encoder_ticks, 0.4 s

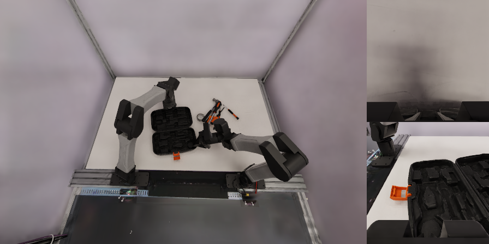R joints 33 85 26 18 -51 -33, 187 -43 35, -3 91 -41, 100 3 -1, 10. L joints -27 123 99 -45 -15 -34, 428 115 47, 43 7 -90, 18 -98 1, 25. Camera -123 14 843, 49 1 -87, 2 -100 0
2425,3013,2340,2258,1463,1669,10,1746,3446,3178,1540,1882,1662,25

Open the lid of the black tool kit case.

2426,3029,2329,2211,1493,1668,10,1737,3461,3176,1533,1882,1677,21
